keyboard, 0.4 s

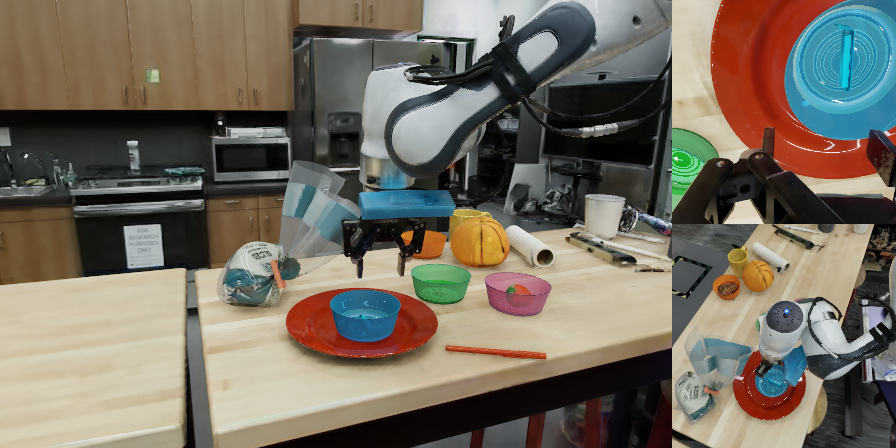R 75 277 749, -3 99 15, -99 -1 -14, 70. Camera 373, 0 24 97, 100 1 0

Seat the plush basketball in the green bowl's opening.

> d37 r6 w28 k1 e5
